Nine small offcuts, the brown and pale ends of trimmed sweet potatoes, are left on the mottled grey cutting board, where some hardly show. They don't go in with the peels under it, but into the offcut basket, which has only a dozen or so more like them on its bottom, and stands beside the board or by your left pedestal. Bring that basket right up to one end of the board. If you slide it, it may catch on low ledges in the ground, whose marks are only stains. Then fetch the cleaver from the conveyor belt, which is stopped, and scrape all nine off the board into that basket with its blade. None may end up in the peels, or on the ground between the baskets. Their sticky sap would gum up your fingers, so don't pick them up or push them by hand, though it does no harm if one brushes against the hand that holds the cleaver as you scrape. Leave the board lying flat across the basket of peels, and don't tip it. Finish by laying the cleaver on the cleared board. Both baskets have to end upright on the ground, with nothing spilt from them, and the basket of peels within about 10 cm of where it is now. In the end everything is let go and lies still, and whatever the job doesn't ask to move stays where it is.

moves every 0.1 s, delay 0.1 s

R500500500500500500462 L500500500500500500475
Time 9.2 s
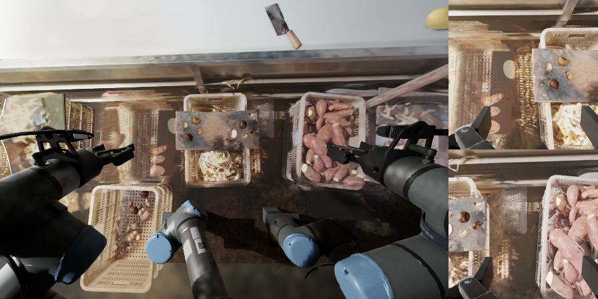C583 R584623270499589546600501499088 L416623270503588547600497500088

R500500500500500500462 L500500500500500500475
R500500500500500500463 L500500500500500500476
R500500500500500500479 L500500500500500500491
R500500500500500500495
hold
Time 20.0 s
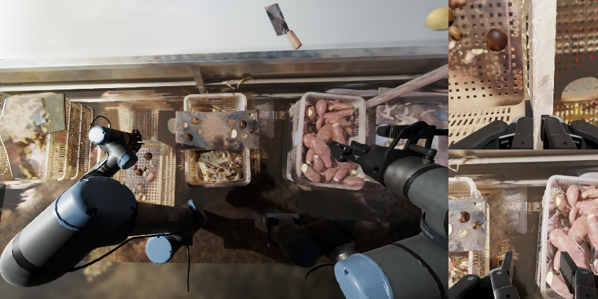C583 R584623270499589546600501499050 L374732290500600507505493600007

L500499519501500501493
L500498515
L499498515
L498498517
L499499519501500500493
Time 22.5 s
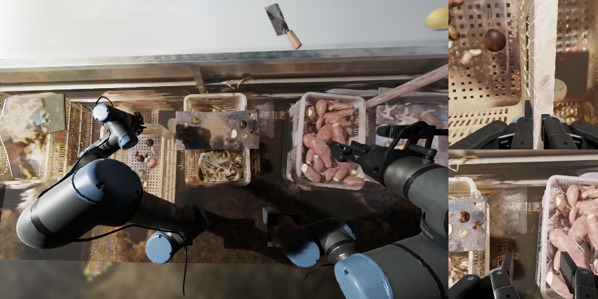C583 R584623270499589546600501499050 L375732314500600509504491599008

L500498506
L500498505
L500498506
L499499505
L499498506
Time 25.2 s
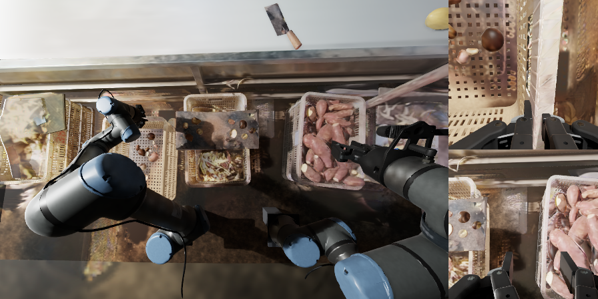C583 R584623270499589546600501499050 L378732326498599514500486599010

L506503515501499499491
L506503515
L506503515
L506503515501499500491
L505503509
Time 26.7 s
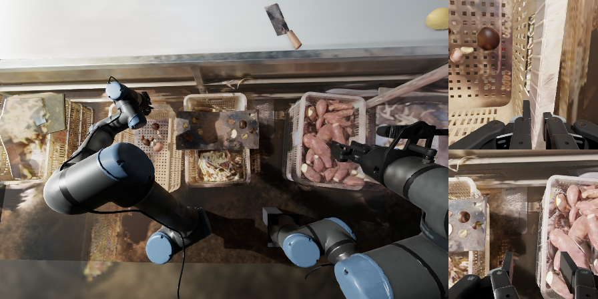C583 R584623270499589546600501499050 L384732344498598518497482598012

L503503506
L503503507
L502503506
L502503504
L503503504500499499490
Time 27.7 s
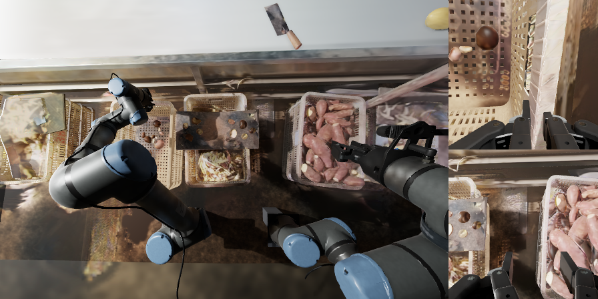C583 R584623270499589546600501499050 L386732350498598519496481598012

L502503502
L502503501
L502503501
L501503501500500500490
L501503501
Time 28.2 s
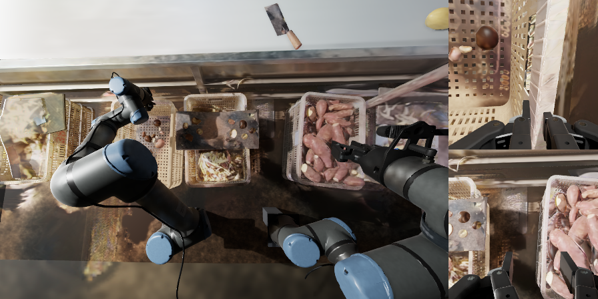C583 R584623270499589546600501499050 L387732351498598519496481598012

L501503501
L502503501
L502503502
L501503502
L501503501
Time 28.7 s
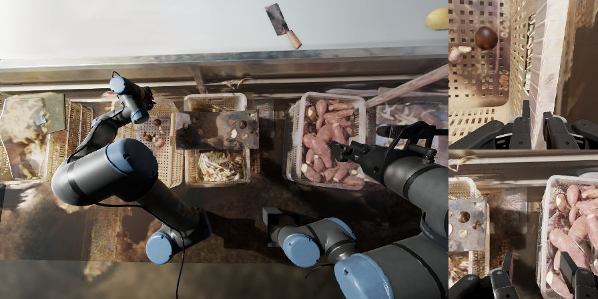C583 R584623270499589546600501499050 L387732352498598520496480598013

L501503500
L501502499
L501503499
L501502499
L501502499
L500501498
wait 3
L500502499500499500530
L500503499500499500530
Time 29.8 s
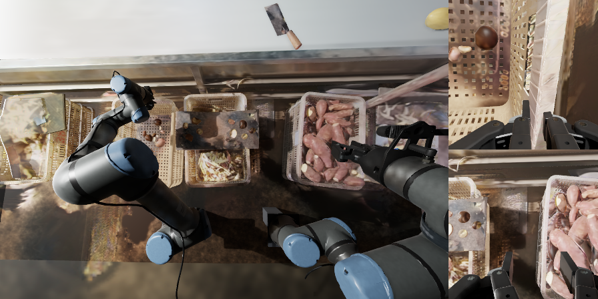C583 R584623270499589546600501499050 L388733353498598519496480598013

L500490499500499500530
L500476498500500500519
L499460496500500500507
L499454495
L499454493
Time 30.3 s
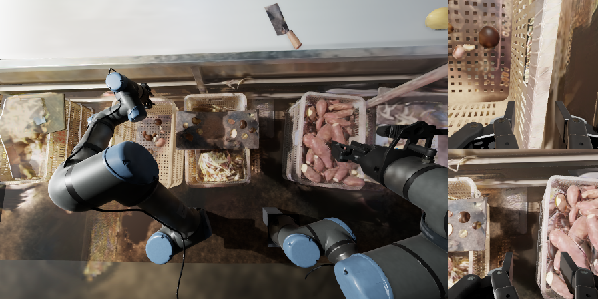C583 R584623270499589546600501499050 L388723351498598519495481598042

L499457492
L499473494
L499488497
hold
hold
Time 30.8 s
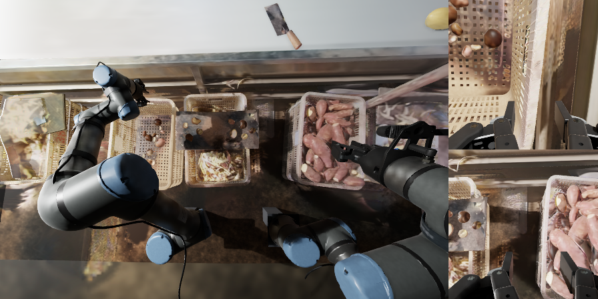C583 R584623270499589546600501499050 L388712349498598519495480598042

L500499498500501500500
L501498494500504501500
L503496488499507502500
L505495481499511502500
L507494475498515503500
L510494469497519503500
L512493465497521504500
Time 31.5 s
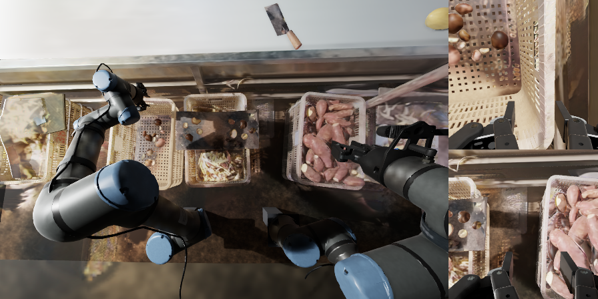C583 R584623270499589546600501499050 L390711342498598518511482598042

L514493459497523504500
L515493454497526504500
L516494452496528504500
L517495449496529504500
L519497447496530503500
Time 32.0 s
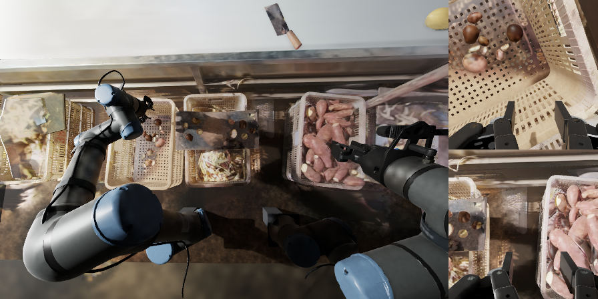C583 R584623270499589546600501499050 L397708320498599513552490585042

L520498445496530503500
L521500445496531503500
L521502444496530503500
L521503445496530502500
L520504447496529501500
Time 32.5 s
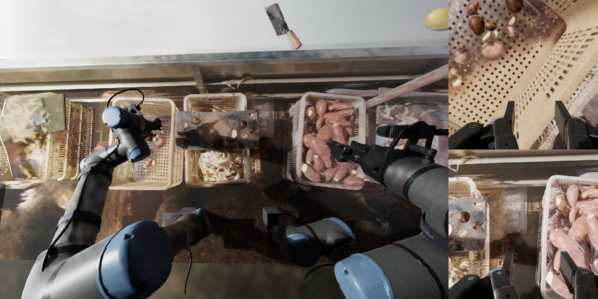C583 R584623270499589546600501499050 L405708298499600508583497555042

L520506450496528501500
L519507453497526501500
L518507457497524501500
L515506462498521500500
L513506467497518500500
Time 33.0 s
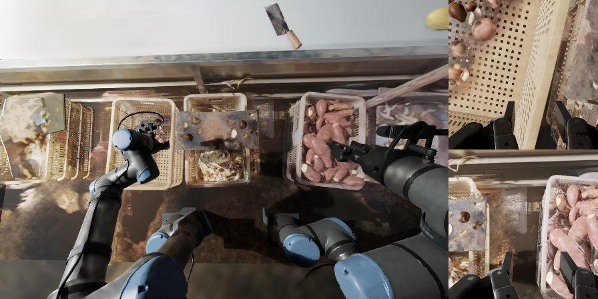C583 R584623270499589546600501499050 L414711275500600502599500513042

L511506473498514500500
L509504481498511500500
L506503488499507500500
L502501495
L500501498
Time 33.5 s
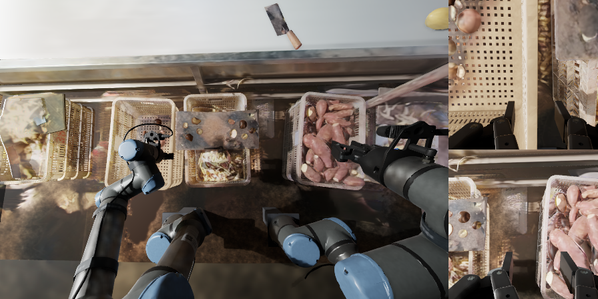C583 R584623270499589546600501499050 L418713267500600500600500498042

hold
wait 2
L499506501
L498523502
L498544502
L499556500500499500500
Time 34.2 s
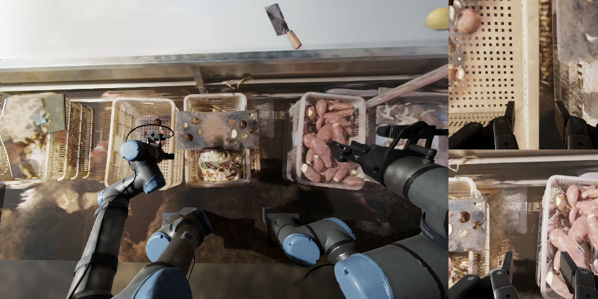C583 R584623270499589546600501499050 L417718267500600500600500498042

L501553497
L502538496
L501519497
L500505499
hold
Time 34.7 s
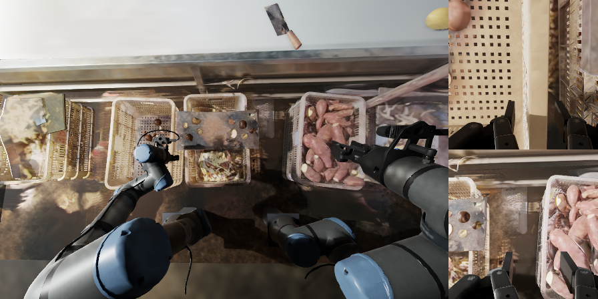C583 R584623270499589546600501499050 L417735266500600500600500499042

hold
hold
L500500500500500500460
L500500500500500500460
L500500500500500500460
L500500500500500500475
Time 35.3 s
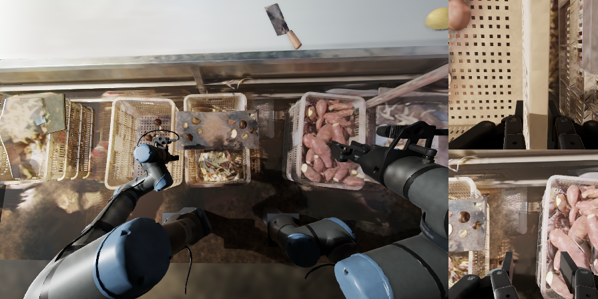C583 R584623270499589546600501499050 L417735266500600500600500499013

L501500500500500500487
L501500500500500500487
L500500500500500500487
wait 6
L503500500
L506500500500499500490
L508500500
L508500500500498500490
L507500500
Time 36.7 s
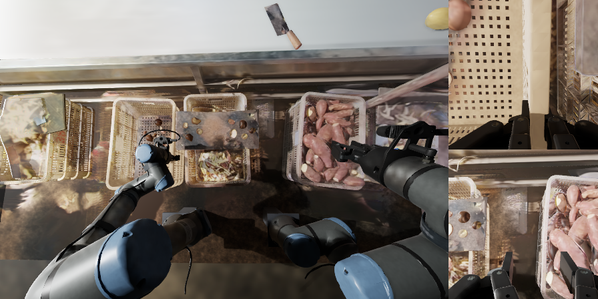C583 R584623270499589546600501499050 L419735266500600500600500500014

L506500500
L505500500
L504500500500499500490
L504500500
L504500500
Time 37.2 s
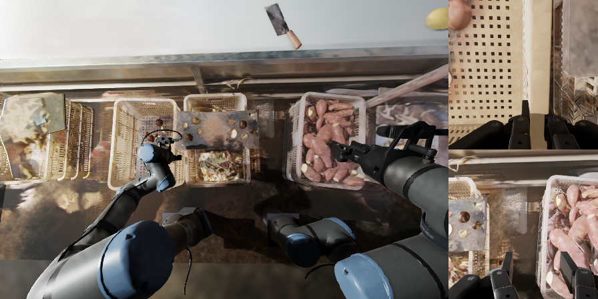C583 R584623270499589546600501499050 L421735266500600500600500501014

L504500500
L504500500500499500490
L504500500
L504500500
L503500499
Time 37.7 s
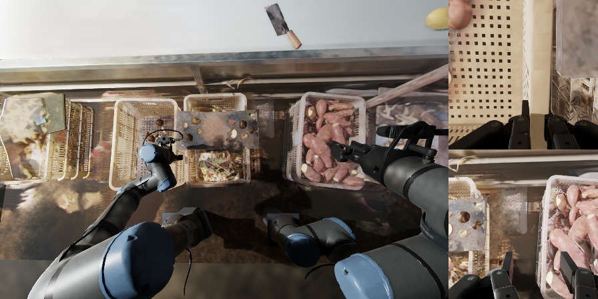C583 R584623270499589546600501499050 L423735266500600500600500502014

L503500499
L503500500500499500490
L504500500
L504501500
L504501500
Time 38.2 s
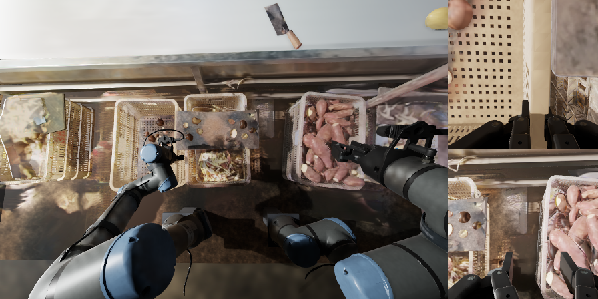C583 R584623270499589546600501499050 L424735266500600500600500503014

L504501500
L503500499
L502500499
hold
hold
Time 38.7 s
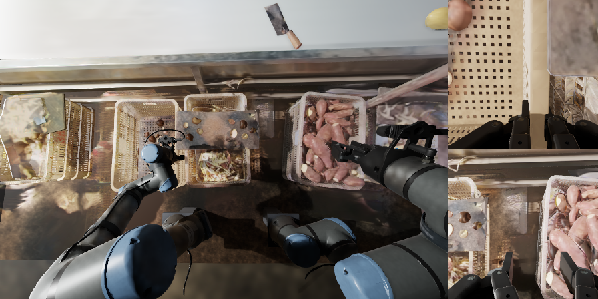C583 R584623270499589546600501499050 L424734266500600500600500503014

hold
L501501500500499499523
L501501500500499499523
L501484500500499499523
L499467499499500500513
L497449500
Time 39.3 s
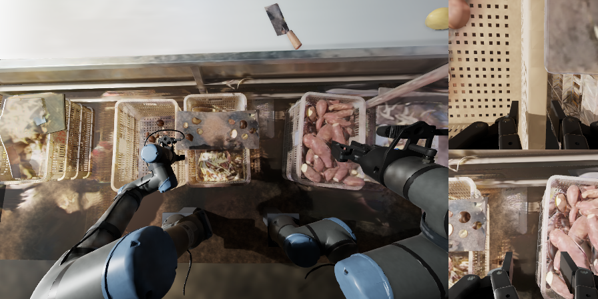C583 R584623270499589546600501499050 L425732266501600500600499504036

L496445500
L493443498
L491443496
L490446495
L490448496
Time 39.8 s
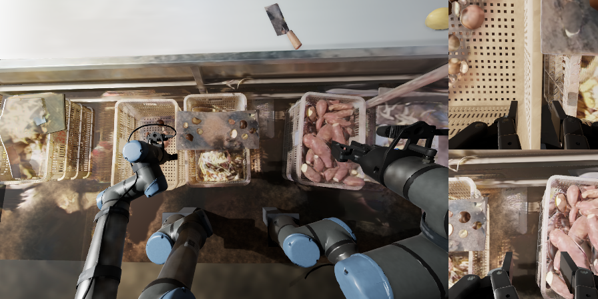C583 R584623270499589546600501499050 L422705264501600499600499504036

L493468498
L496486499
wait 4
R499498502
R497494510500499500500
R493487522499497499500
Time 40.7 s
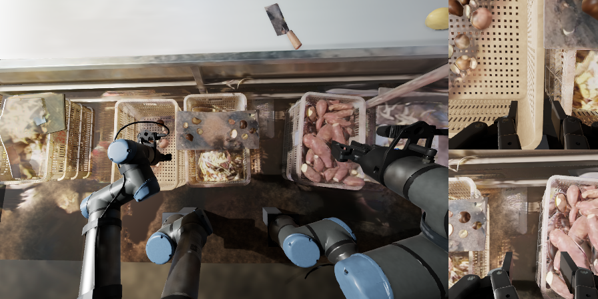C583 R583623271499589546600501500050 L421697264500600500600500504036

R489481535498496499500
R486477547498495499500
R484478559497494499500
R483480570497493499500
R481484581497492499500
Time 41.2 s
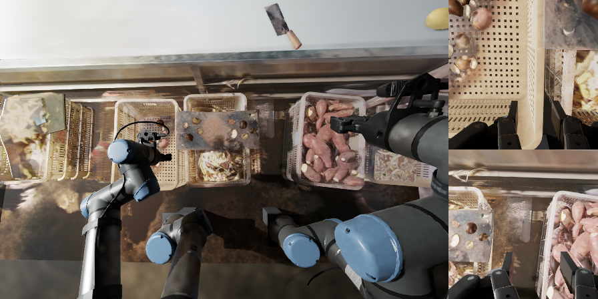C583 R577614293497590543600499508050 L421697264500600500600500504036

R481490589497491499500
R482498596497491498500
R484508601497491499500
R486519602497491499500
R488530601497490500500
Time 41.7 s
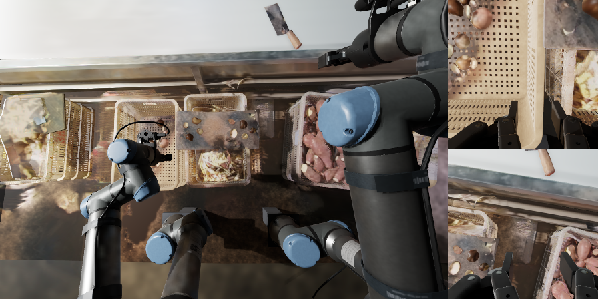C583 R570613336493592538598499522050 L421697264500600500600500504036

R491539597497490499500
R495547592497491500500
R498552584498492500500
R500554574498492500500
R501554564499493500500
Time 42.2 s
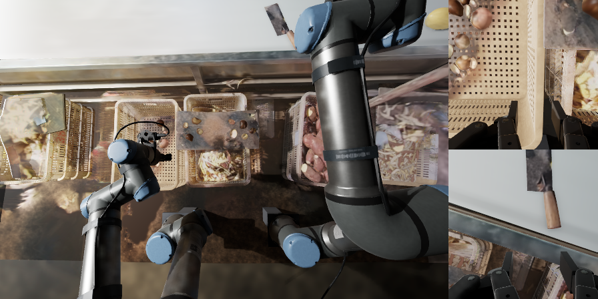C583 R568631373488593534594499534050 L421697264500600500600500504036

R503550553498494500500
R503544541499495500500
R503534530499496500500
R502522518
R501510508
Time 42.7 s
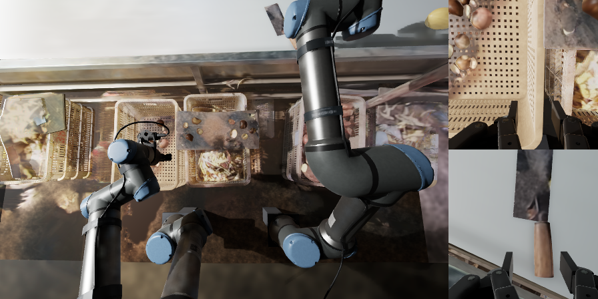C583 R570651394486594531591500542050 L421697264500600500600500504036

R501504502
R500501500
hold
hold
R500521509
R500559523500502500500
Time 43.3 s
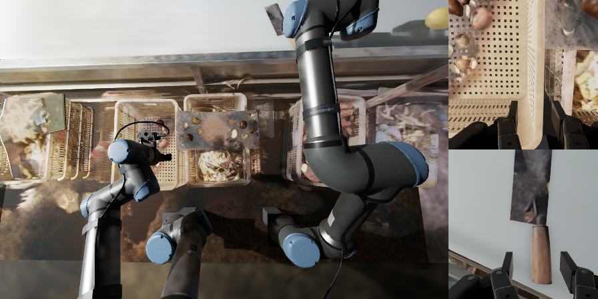C583 R570653395486594531591500542050 L421697264500600500600500504036

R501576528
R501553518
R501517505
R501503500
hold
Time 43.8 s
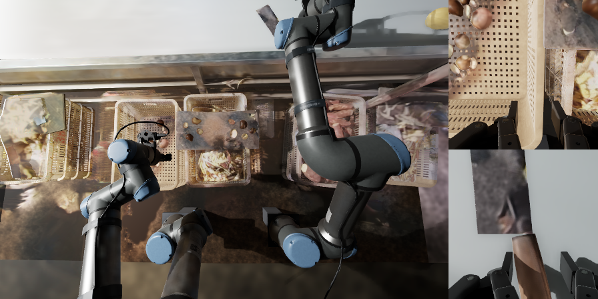C583 R570672402486594531591500541051 L421697264500600500600500504036

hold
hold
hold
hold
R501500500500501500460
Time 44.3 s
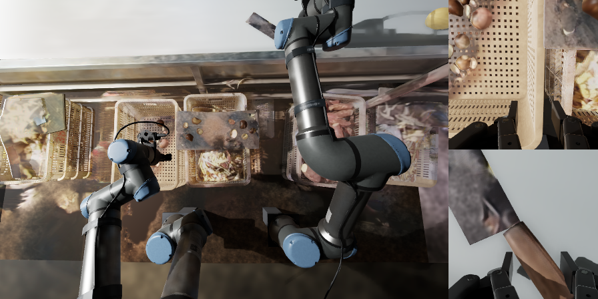C583 R570672402486594531591500541051 L421697264500600500600500504036

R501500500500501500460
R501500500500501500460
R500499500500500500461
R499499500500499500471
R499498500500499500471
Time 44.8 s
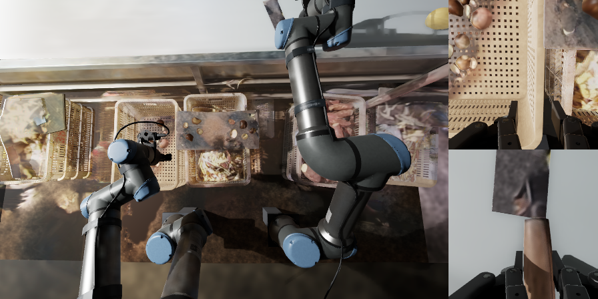C583 R570672402486594531592500540030 L421697264500600500600500504036

R499481500500500500471
R499465500
R500450492
R500449483
R500448471
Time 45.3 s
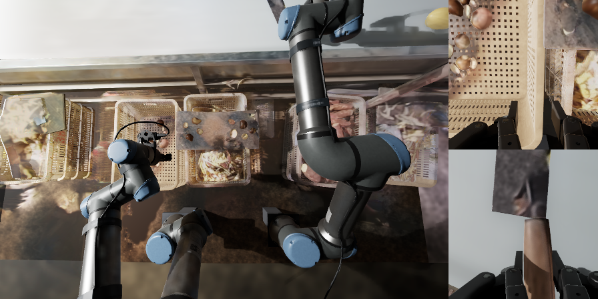C583 R570658400486594530592500540030 L421697264500600500600500504036

R499447466
R499455467
R500461472
R500478484
R500489493
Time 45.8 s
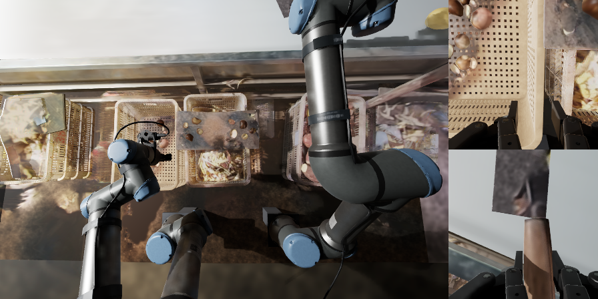C583 R570640387486594531592500540030 L421697264500600500600500504036

R499497499
R499497500
R499498500
R500497500
R500497500
R500498500
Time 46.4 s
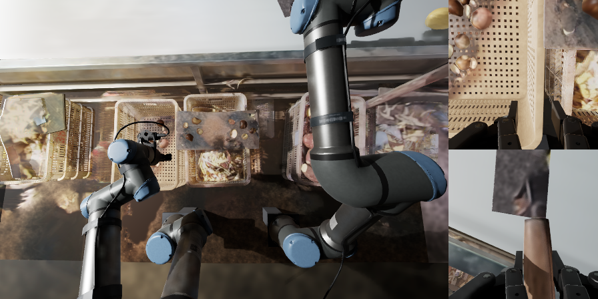C583 R570640387486594531592500540030 L421697264500600500600500504036

hold
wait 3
R498499499501499500490
R493498496502496499490
R486496491503491497490
R478495485504486496490
